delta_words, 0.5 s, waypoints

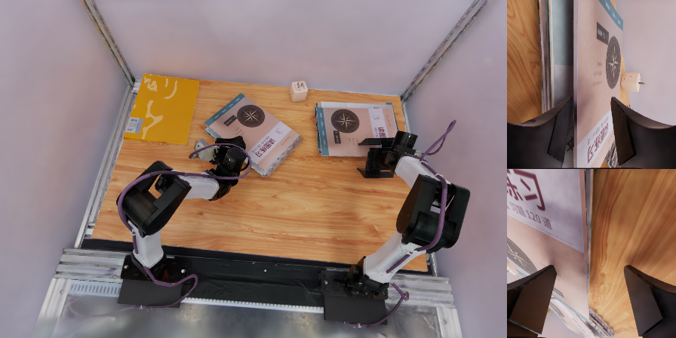R 416 879 450, 2 84 54, 1 54 -84, 84. L -45 848 479, -11 38 92, 33 -86 39, 43. Camera 921, 2 91 41, 100 -2 0

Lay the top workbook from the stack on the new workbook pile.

R left 4 up 24 near 63 tipnear 9 ccw 1 tipleft 2 close 1 L left 39 up 24 near 45 tipaway 2 tipright 1 open 1
